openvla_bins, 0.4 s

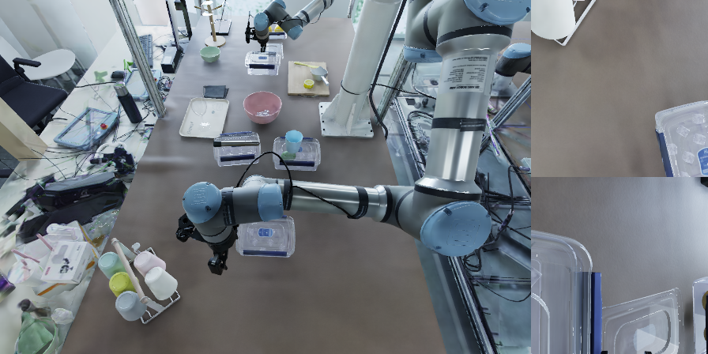R -9 -821 1721, 5 -3 100, 6 -100 -4, 32. L -104 218 786, 7 56 83, 28 -81 52, 88. Camera 1015, 0 -59 -81

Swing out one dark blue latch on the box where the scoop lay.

129 126 140 128 128 128 94 128 128 128 128 128 128 255
